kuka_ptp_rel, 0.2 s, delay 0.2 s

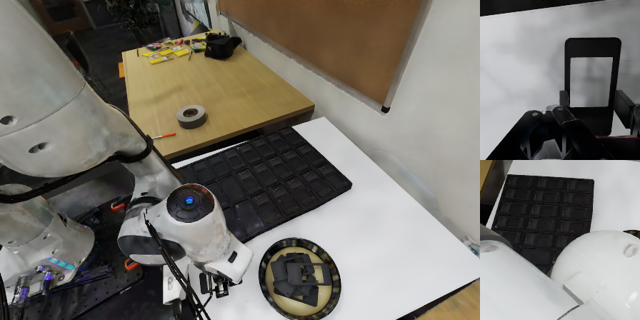R joints -46 26 3 -148 -13 175 -13, 320 -268 65, 0 0 -100, 32 95 0, 51. Camera 304 -496 696, 31 63 -71, 85 -52 -10

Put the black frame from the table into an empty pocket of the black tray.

PTP_REL {A1 0.57, A2 -0.01, A3 0.03, A4 -0.07, A5 -0.26, A6 0.06, A7 0.24}
GRIP(35.5)
